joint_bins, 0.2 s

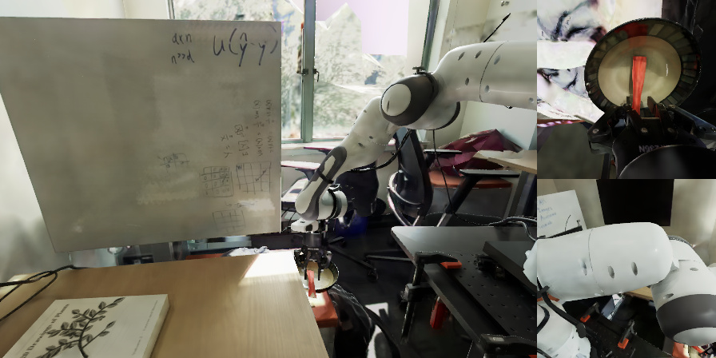R joints -59 82 10 -76 5 143 -146, 386 -399 -197, 3 34 -94, -100 10 1, 44. Camera 528 379 455, 2 -94 -33, -100 -2 -1

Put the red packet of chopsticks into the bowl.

128 128 128 128 128 128 127 126
